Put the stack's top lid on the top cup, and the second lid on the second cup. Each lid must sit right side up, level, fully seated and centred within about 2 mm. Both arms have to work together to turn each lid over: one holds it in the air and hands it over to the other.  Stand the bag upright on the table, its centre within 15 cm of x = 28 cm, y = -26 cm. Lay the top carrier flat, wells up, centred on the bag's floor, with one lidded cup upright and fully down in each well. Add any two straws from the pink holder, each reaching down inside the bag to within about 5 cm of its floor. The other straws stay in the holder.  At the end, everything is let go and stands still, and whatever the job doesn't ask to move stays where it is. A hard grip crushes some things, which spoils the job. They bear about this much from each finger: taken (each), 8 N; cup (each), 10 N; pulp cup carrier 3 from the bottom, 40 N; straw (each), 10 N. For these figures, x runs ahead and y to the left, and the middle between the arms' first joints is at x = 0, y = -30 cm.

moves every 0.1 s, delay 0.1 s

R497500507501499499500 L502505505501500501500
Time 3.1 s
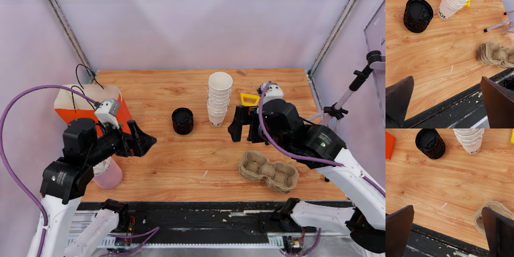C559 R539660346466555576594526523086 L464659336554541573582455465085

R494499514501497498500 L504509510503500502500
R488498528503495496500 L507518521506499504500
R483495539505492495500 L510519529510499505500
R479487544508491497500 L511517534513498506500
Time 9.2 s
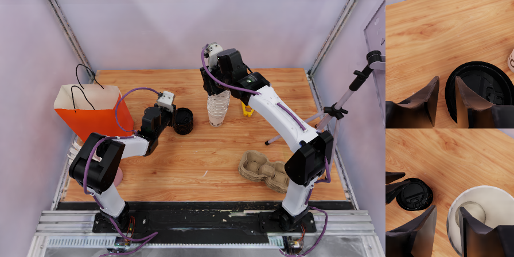C559 R514673400455554571584500554027 L480711400538522590592501461020

R504490496503501502500 L500509500498502500500
R503490497503501502500 L500509500497502500500
R501492498 L500509500
R500498500 L500506500
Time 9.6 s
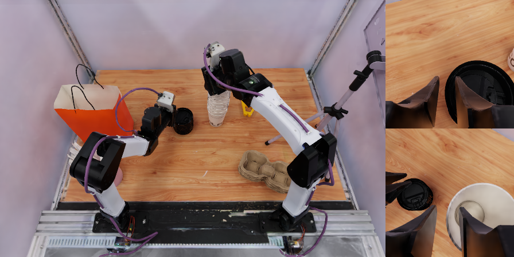C559 R515670399454552572584500554027 L480712400539523589592501460020

R500503501 L501503500
R500506500 L501502500
R500505500
R500504500
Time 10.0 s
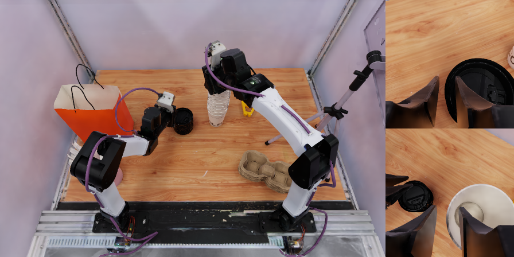C559 R515670399453551573584500554027 L480713400540524589591500459020

R500503501
R500502501
R499502501
R499502501
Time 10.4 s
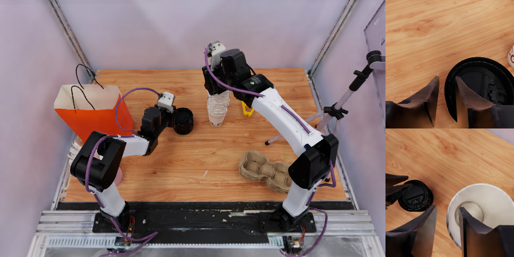C559 R515670399453551573584500554027 L480713400540525588591500459020

R500502501 L500498501
R500502501 L500498501
R500502500 L500497501
R500502500 L500497501
R500502501 L500497501
R500502501 L500497501
L500497501
R500502500499500500479 L500497501501500500485
R500502500499500500479 L500497501501500500485
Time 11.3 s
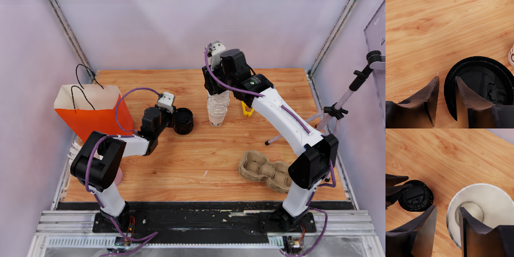C559 R515670399454551572584500554020 L480714400540525588591500459015

R500501500500500500487 L500497501501500500490
L500497501
L500497501
L500497501
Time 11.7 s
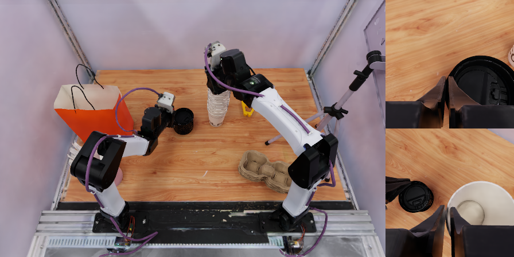C559 R515670399454551572584500554005 L480714400540525588591500459003

L500498501
L500497501
L500498501
L500498501
R500495500 L500491501
R500489500 L500484500
R500475500 L499468500
R500462499 L499453498
R502453497501500501500 L499454498
R504456493501500500500 L498466497
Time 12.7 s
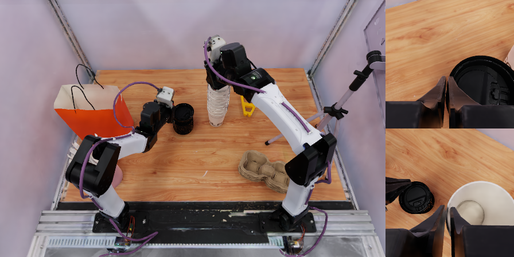C559 R514663400453549573584500554005 L481703401540522589591500459002

R506470492500500500500 L498489495497500501500
R506479491499500499500 L497506494495500502500
R506485492499500499500 L498508495495500502500
R505484493500500500500 L499504496
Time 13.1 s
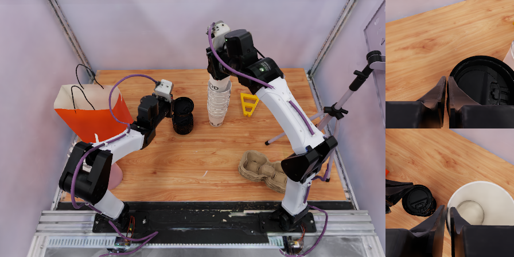C559 R515650398452546575584500554005 L481697401540523589591500459002

R504484494502500501500 L499501497
R504485495 L499498498
R504485495 L499497499
R503485496 L500496499
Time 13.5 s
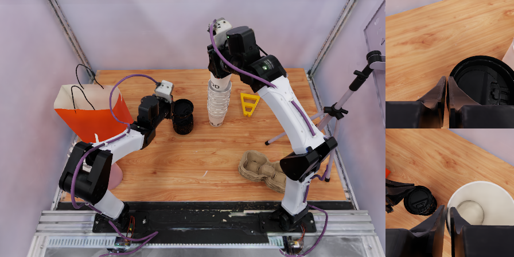C559 R516647397452545575584500554005 L480699400540525588591500459002

R503487497502500501500 L500495500
R502492497 L500496500
R502492497501500500500 L500498500
R502490497
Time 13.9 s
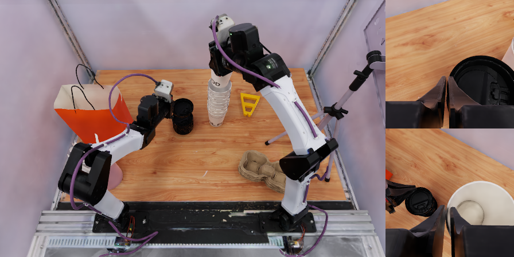C559 R516644397451544576584500554005 L480697400540524588591500459002

R502491498
R502493499
R501497499
R501498499
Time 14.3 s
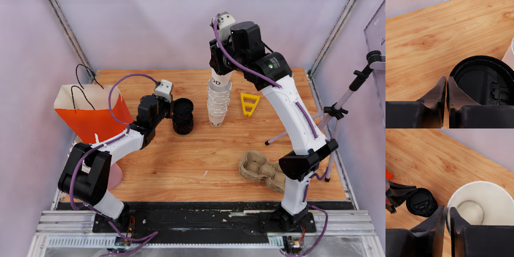C559 R516642396451543576584500554005 L480697400540524588591500459002

R501497499
R501497499
R501497499
R501498500
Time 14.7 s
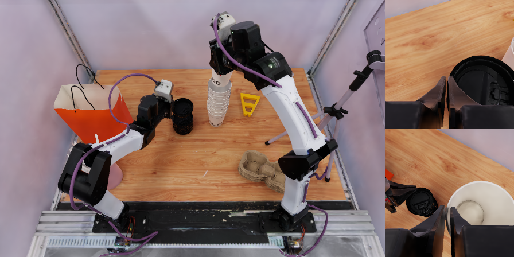C559 R517642396451543576584500554005 L480697400540524588591500459002

hold
hold
hold
hold
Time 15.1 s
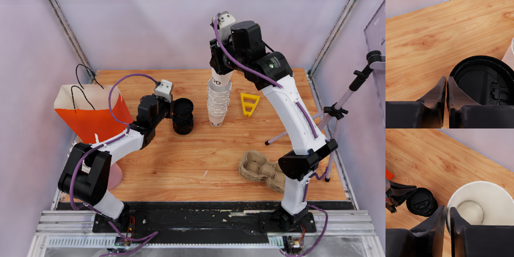C559 R517641396451543576584500554005 L480697400540524588591500459002

hold
R508498501501502501500
R516497502501505501500
R531494503500509501500
R542487502501512501500
R548479498502513502500
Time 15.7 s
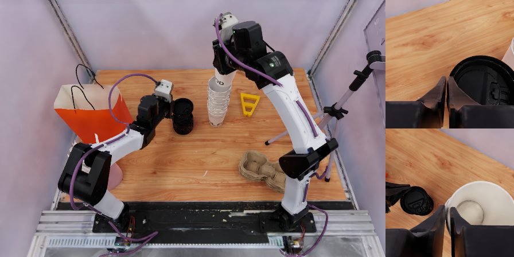C559 R523644399457545578587499549005 L480697400540524588591500459002

R551483494502514503500
R550489492502514503500
R550496492501514503500
R534494496503510503500
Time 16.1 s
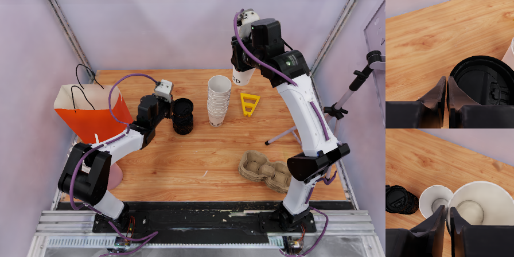C559 R539643399469547583593499536005 L480697400540524588591500459002

R527503500503509503500
R522515502503508503500
R525525501502509503500
R521513502504507503500
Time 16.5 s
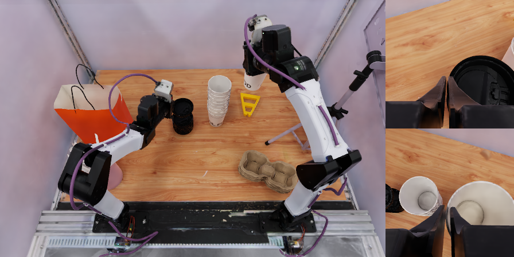C559 R547651399477550583596499528005 L480697400540524588591500459002

R518509503506506504500
R514511504507505504500
R516523502506506503500
R512515502505505503500
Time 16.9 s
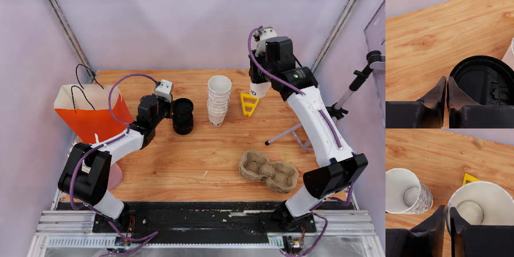C559 R553661399482551584598499522005 L480697400540524588591500459002

R513515504506505503500
R514515505507505503500
R517525503505506503500
R513517503505505503500
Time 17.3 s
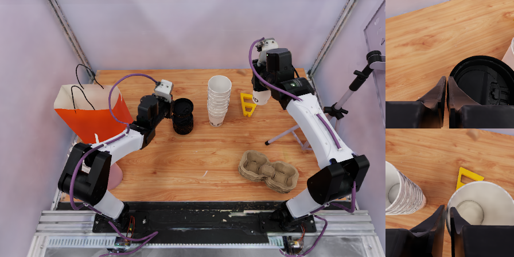C559 R558671400486553584598499517005 L480697400540524588591500459002

R512516504506505503500
R513517504506505503500
R517525503505506503500
R514518503505506502500
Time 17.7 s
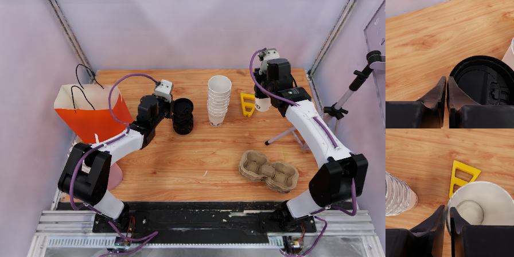C559 R561680400489554584599499514005 L480697400540524588591500459002

R514518503506506502500
R513519504506505502500
R517527503505506502500
R514518503505505502500
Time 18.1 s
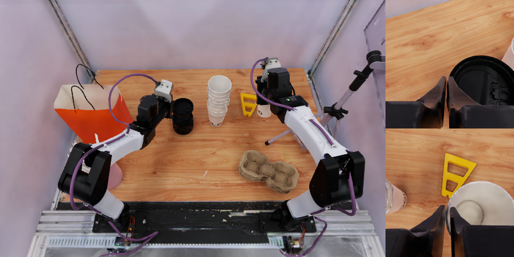C559 R566690400493555583600498509005 L480697400540524588591500459002

R512519504505505502500
R508520505506504502500
R508524504504504502500
R507526503503503502500
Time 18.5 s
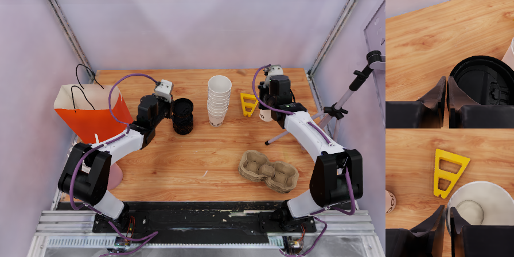C559 R570699401497554584600498505005 L480697400540524588591500459002

R504522504503502502500
R502520503503502502500
R501518502503501502500
R500513502503501502500
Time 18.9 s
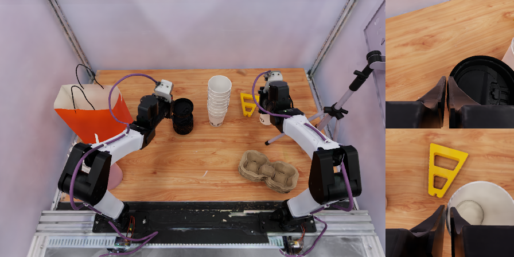C559 R571705401498553585600499504005 L480697400540524588591500459002

R501512501503501502500
R500511501502501502500
R500513500
R500515499
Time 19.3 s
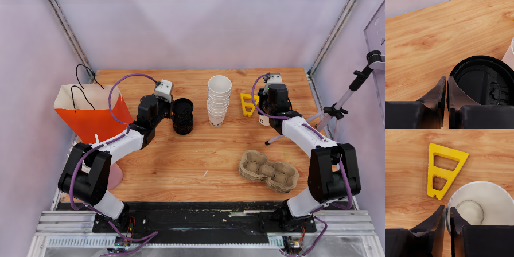C559 R571707402498552585600499503005 L480697400540524588591500459002

R500516499
R500513498
R500509499
R500506499
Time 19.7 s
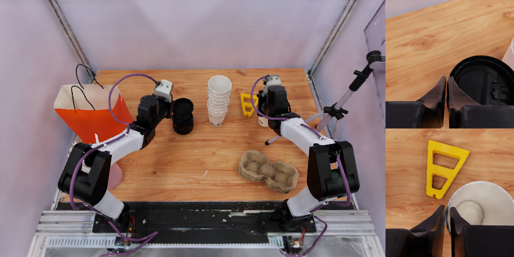C559 R571710402498552585600499503005 L480697400540524588591500459002

R500505498
R500506498
R500506497
R500505498
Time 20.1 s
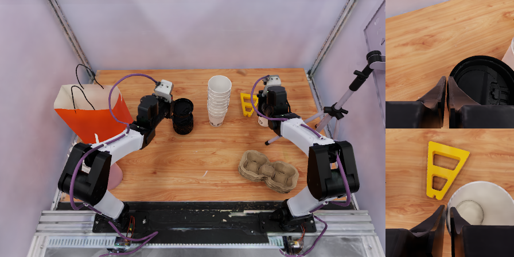C559 R571710402498552585600499503005 L480697400540524588591500459002

R500502499
hold
hold
hold
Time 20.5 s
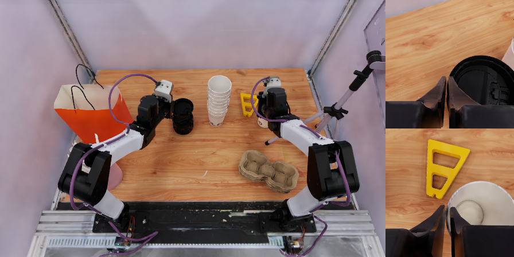C559 R572711402498552586600500502005 L480697400540524588591500459002

hold
hold
R500500499500500500521
R500500499500500500521
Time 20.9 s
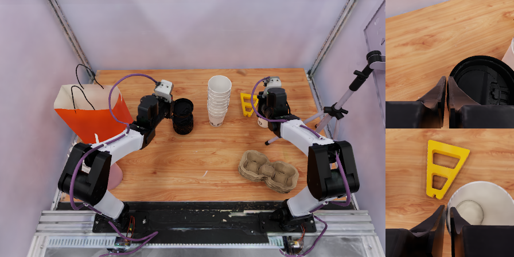C559 R572711402498551586600500502009 L480697400540524588591500459002

R500500500500500500516
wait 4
R500493499
R500487498
R500473496
R500459493
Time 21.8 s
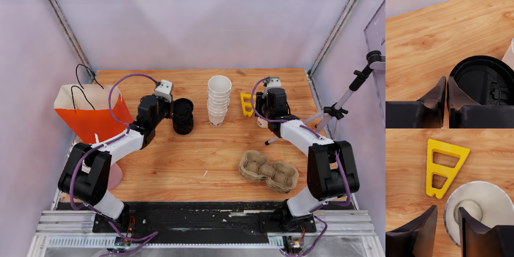C559 R572711401498553585600500502025 L480697400540524588591500459002

R500453495
R500455495
R500473495
R500489494
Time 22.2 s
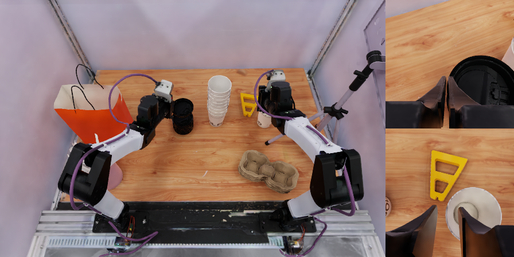C559 R572699401498549587600501502025 L480697400540524588591500459002

R500495495
R499493497
R499491498
R499490500
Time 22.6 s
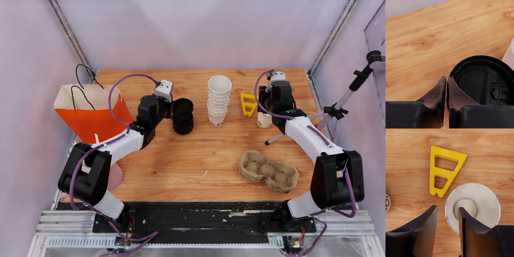C559 R572700400498552585600500502025 L480697400540524588591500459002

R499491500
R499493500
R500497500
hold
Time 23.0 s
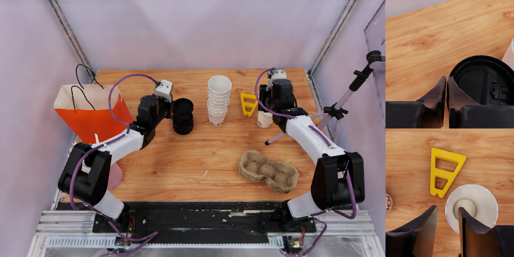C559 R572698400498552586600500502025 L480697400540524588591500459002

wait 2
R494495500502499500500 L502498500499500497500
R488490500505498502500 L504497501498501495500
R479479499508495504500 L507494501497502491500
R468470498512493506500 L510491501495503487500
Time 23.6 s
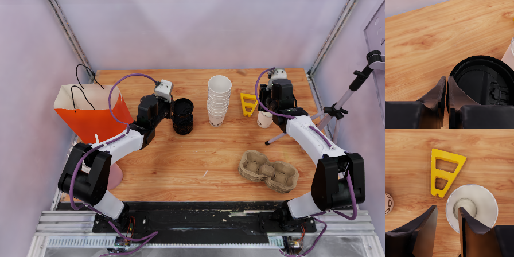C559 R571696399497550586600501503025 L481697400541524588591498459002

R464467498514492507500 L512488502494504485500
R462466497515491508500 L513485502493505484500
R463469494514491508500 L515482503493505483500
R463472492513490509500 L516480503492506483500
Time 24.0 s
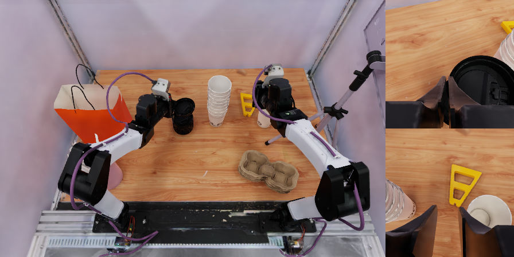C559 R562685398489539591599506509025 L482696400545524586589486457002

R471484493509492507500 L513484502494505487500
R471484492509491507500 L513486501493505487500
R469484490509491508500 L513486500492505486500
R463480486510489509500 L514483501490506484500
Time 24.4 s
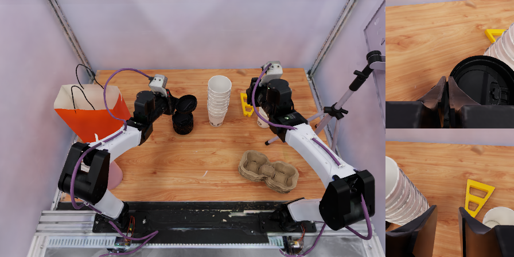C559 R554676396481527594598511517025 L485693400551522583585470456002

R459475485512487510500 L514479501490506483500
R458474486514487510500 L514478500489506483500
R461478488513488509500 L513480498489506484500
R458482488513487509500 L513480497488507483500
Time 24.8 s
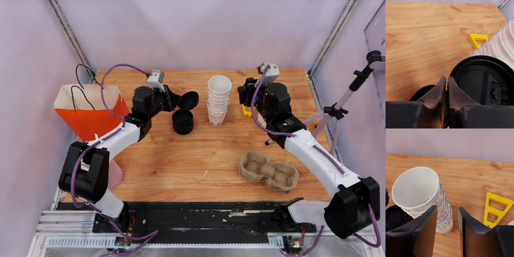C559 R543666391470512594594517528025 L488688400558520579577454456002

R457481489514487510500 L512480497487507483500
R460483490513488509500 L511481497488507484500
R458483490515487509540 L511480496487507484500
R456483490516487510540 L512478495486508483500
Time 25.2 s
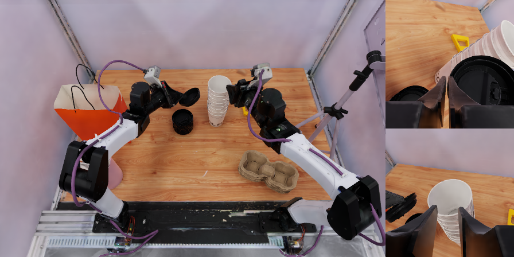C559 R532658388460498592590521539037 L490685399564519575567439458002

R460490492514488508540 L511480496487507485500
R457494489513488508522 L510478495486508485500
R457495486514487509517 L509477493485508485500
R462497486512489508506 L508479494487507487500
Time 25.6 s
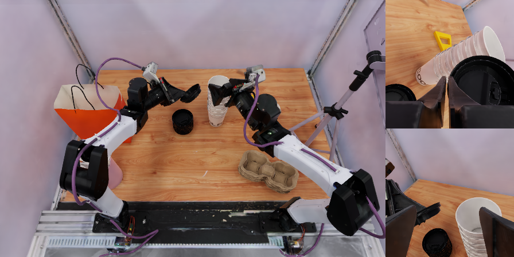C559 R521652385452481586583522551085 L492680398570518569555426462002

R462496482513488509500 L507477493486508486500
R463493478514488510500 L507476492484509484500
R470497481512490508500 L505480494486508487500
R476500483509491507500 L505477493484508486500
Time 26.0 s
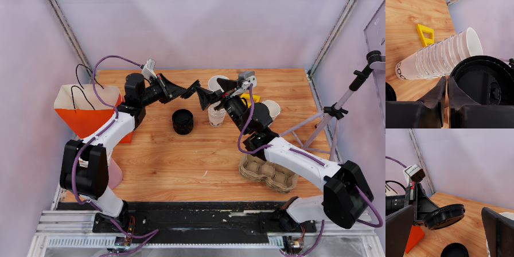C559 R511648379447466577575523562085 L493675397576515563543415469002

R483503486507493505500 L505475490482509486500
R487506489505494503500 L505471489480510484500
R488512492503495500500 L503469488479511483500
R490517496501496498500 L504472486479511485500
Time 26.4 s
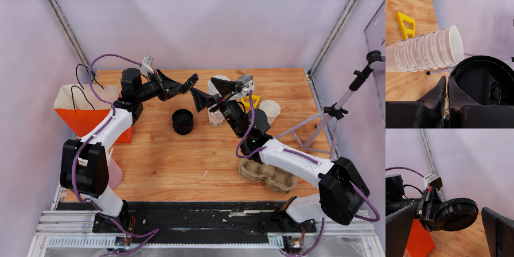C559 R509644376447457573572524566085 L493668395582513556528406480002

R490520498499497497500 L506477484481510487500
R490522498498497496500 L507480484483509490500
R490523498498497496500 L506483487487507492500
R491521499498497496500 L507485488491505495500
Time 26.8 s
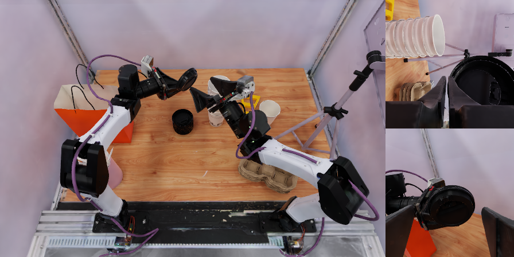C559 R508645376446457573571523566085 L494664392587512548517402494002

R494512499499498498500 L508487489495504497500
R497503499 L509488489497503498500
R500497498 L509488488499503498500
R500497499 L510488486499503499500
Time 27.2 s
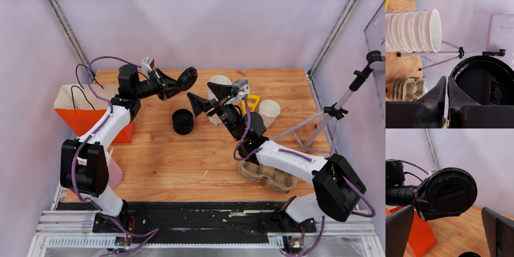C559 R506649376444459572570523567085 L494664391587512547515401498002

L509489487
L507489489
L504490491
L504490491
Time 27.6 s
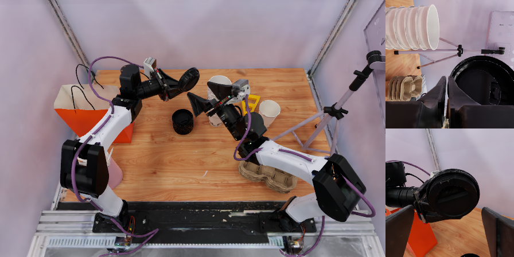C559 R506649376444458572570523568085 L496664390588512546514401498002

L504491491
L504490491
L503491493
L502494496
L500498500
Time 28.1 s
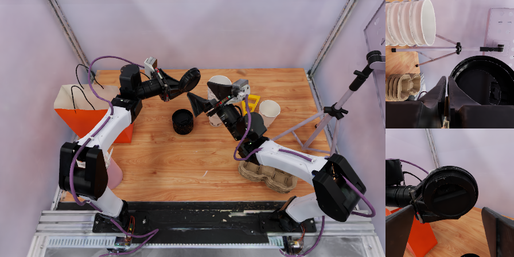C559 R506649376444458572570523568085 L497661388588511545514401498002

L500499501
L500498502
L500498502
L500497502
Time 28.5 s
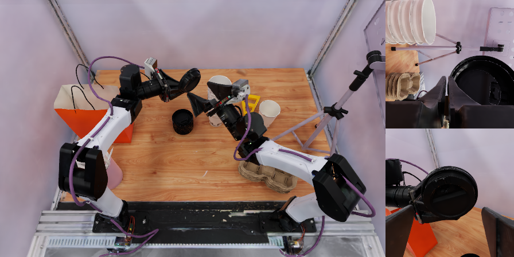C559 R506649376444458572570523568085 L497662387588512545514401499002

L500497502
L500498502
hold
hold
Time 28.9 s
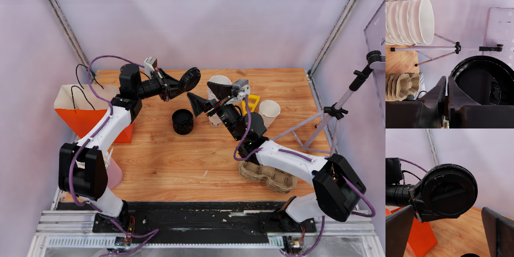C559 R506649376444458572570523568085 L497661388588512545514401498002

hold
R496500505
R493499509
R492499510
R492494511
R494490509
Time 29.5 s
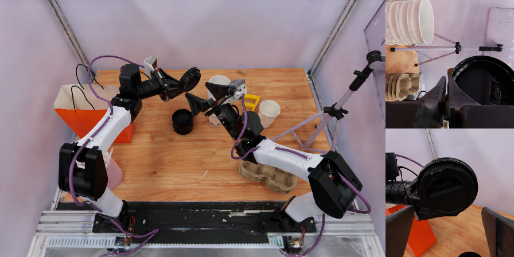C559 R504651378443461573570523567085 L497661388588512545514401498002

R494488509
R494489509
R494491509
R494491509
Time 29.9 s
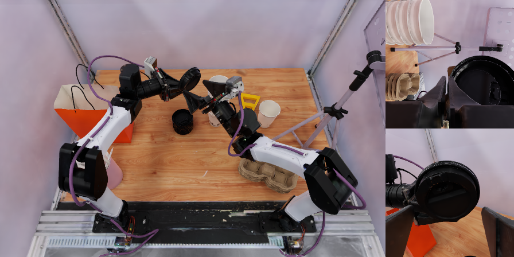C559 R502650380444460572570523567085 L497661388588512545514401498002

R496491507
R498491506
R499491504
R500491503
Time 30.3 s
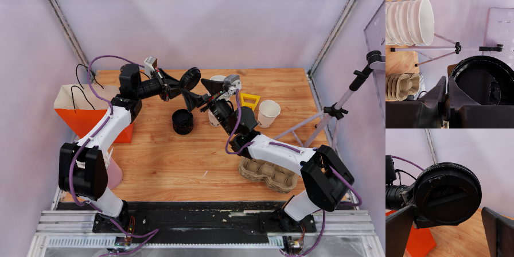C559 R501650381444460572570523567085 L497661388588512545514401498002

R500492503
R500492503
R500493503
R500496502
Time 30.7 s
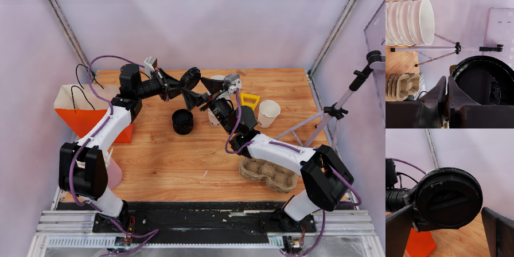C559 R501648381444458572570523568085 L497661388588512545514401498002

hold
R501502501
R501501501
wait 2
R500501500500500499490
